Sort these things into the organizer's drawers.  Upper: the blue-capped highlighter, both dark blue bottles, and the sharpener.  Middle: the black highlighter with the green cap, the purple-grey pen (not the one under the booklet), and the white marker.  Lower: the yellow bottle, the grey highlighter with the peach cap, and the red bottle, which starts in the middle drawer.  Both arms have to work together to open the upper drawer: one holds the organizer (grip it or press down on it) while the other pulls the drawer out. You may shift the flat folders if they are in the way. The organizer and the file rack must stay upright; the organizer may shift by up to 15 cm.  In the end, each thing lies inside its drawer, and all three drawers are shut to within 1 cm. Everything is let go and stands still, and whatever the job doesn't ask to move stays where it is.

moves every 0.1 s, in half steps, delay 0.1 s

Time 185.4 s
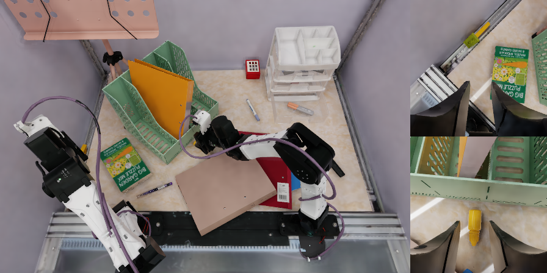C560 R485721374427549548557505582043 L394664330443558558572500570030

R484512513507506501500
R485510510506504499500
R489500510505502502500
R492488511505502502500
R494486510
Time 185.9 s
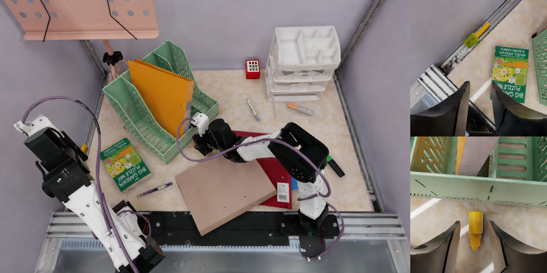C560 R483725374429549550559503581043 L394664330443558558572500570030

R496492506
hold
R503504496
R503504496
R503504496
R503504496
R503504496
R503504496
R503504496
R503504496
R503504496
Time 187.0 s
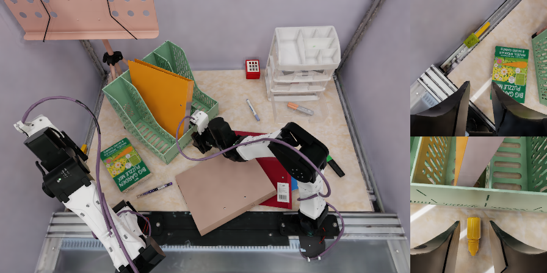C560 R483723376428547552560502580043 L394664330443558558572500570030

R501502497
hold
hold
hold
hold
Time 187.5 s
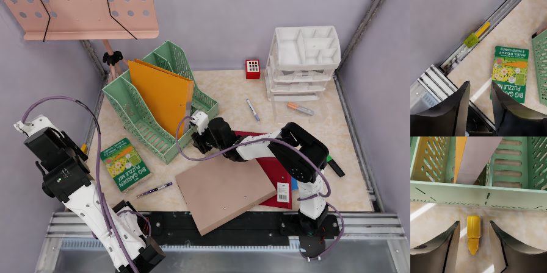C560 R483723375429548552560502580043 L394664330443558558572500570030

hold
R499504498
R496510497498500501500
R496516497
R495516496
R496522497497500499500
R496524497
R495520498497500499500
R496520500
R496520500497500499500
